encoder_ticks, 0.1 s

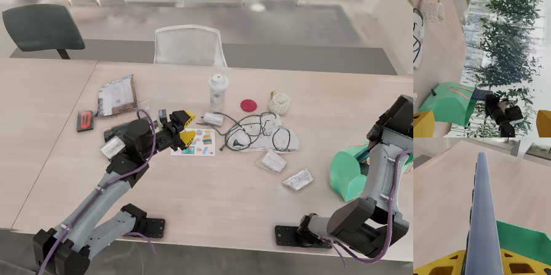R joints -30 75 72 -23 26 11, 309 -573 329, 48 -79 -39, -85 -53 2, 16. L joints -24 51 44 0 26 -93, 268 110 328, 64 -76 -12, 16 -2 99, 69. Camera -139 36 912, 53 3 -85, 6 -100 0
1706,2901,2872,1783,2344,2174,16,1770,2629,2544,2051,2340,987,69

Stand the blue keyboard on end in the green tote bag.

1705,2893,2849,1803,2343,2175,0,1770,2629,2544,2051,2340,987,70
